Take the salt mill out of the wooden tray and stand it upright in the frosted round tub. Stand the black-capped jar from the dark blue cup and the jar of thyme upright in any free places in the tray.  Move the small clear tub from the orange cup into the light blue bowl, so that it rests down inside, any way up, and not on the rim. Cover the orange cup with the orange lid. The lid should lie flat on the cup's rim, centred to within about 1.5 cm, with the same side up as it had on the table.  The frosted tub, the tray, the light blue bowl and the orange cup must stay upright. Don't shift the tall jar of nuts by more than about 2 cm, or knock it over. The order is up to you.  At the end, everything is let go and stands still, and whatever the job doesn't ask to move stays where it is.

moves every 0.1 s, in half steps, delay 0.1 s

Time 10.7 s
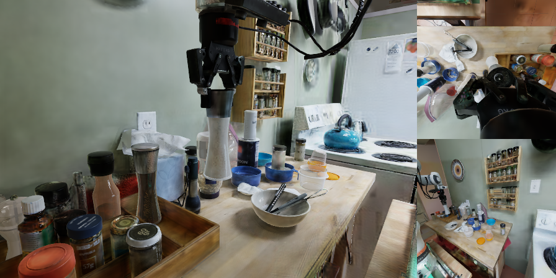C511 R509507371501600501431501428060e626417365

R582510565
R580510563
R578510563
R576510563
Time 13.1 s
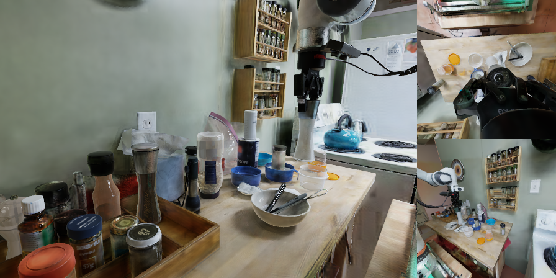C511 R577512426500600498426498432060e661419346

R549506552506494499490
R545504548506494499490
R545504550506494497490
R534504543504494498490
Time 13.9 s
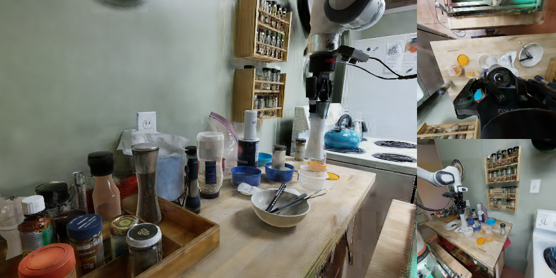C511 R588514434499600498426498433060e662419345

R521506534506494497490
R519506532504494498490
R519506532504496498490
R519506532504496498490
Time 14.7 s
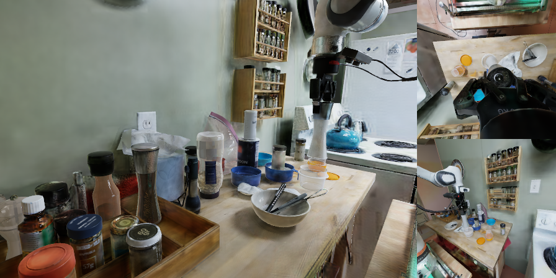C511 R591514437499600498426498433060e662419345

R506504522506494497490
R506502520504494498490
R504502518
R501502512
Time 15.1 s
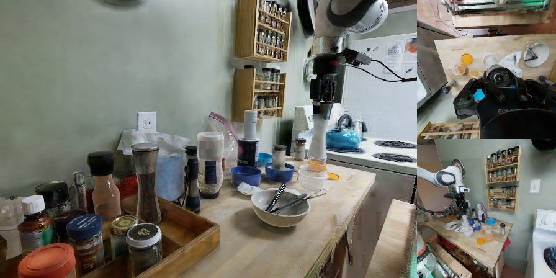C511 R592514438499600500427499431060e662419345

R499502508
R496502504
R496500502
R496498502
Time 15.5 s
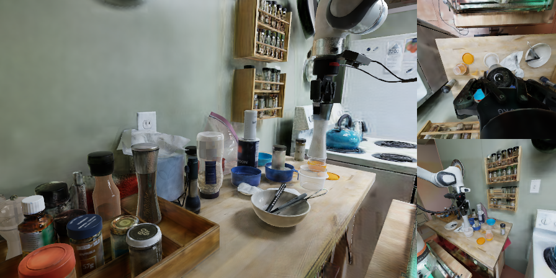C511 R592515439500600500428500431060e661419346

R496496502
R498494502
R498496502
hold
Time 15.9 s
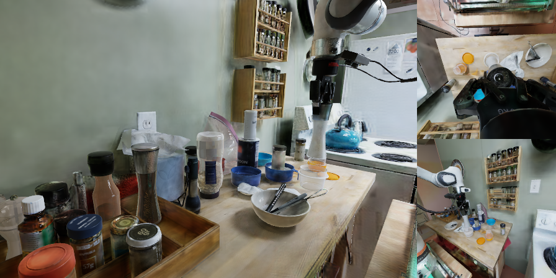C511 R592515440500600500428500431060e660419346

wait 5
R498518502
R495538507
R495558507
R495572507
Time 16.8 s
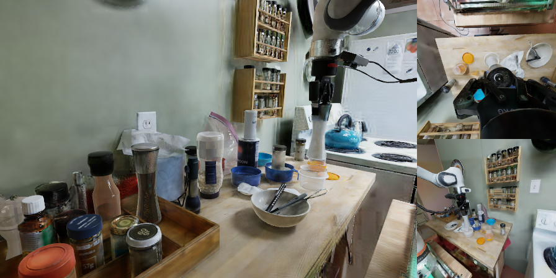C511 R591517441500600500428500431060e659418348

R498580500
R502582498
R502576496
R503566494
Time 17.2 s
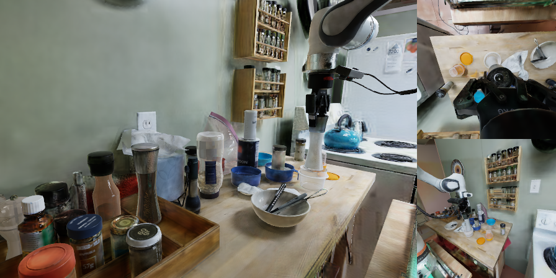C511 R591528441501600499428500431060e655417352

R503556494
R503540494
R503532494
R503528494
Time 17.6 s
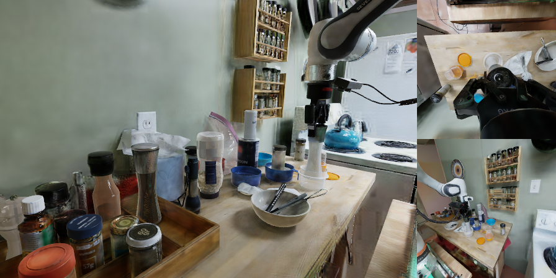C511 R591534441501600499428500431060e653416355

R503528492
R505528491
R505530491
R505530491
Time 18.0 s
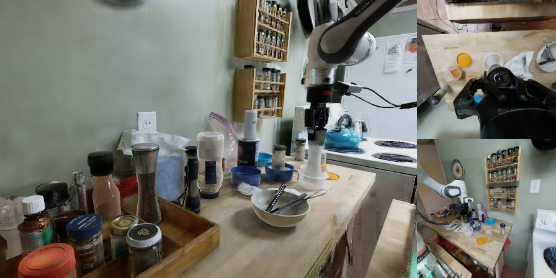C511 R591537441501600499428500431060e652416356

R505526491
R505520491
R503514492
R503510494
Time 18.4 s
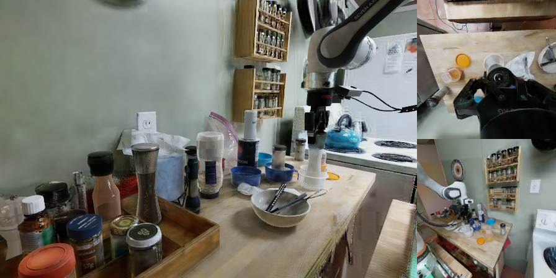C511 R591539441501600499428500431060e651415357

R503508494
R503506492
R503504494
R501498494
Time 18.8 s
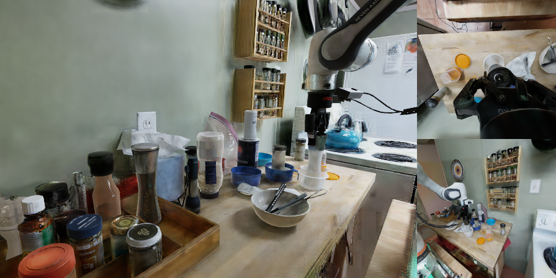C511 R592541440501600499428500431060e652415357

R502496496
R500494498
R500494498
R500496498
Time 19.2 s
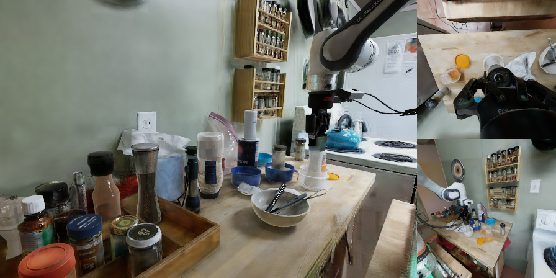C511 R592540440500600500428500431060e652415357

hold
hold
hold
hold
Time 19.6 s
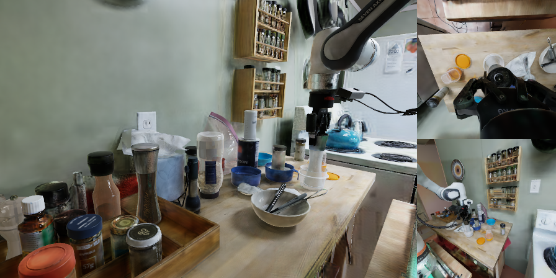C511 R592540440500600500428500431060e653416356

hold
R498500498500500498524
R498500498500500498524
R498500498500500498524
R498502500500502498518
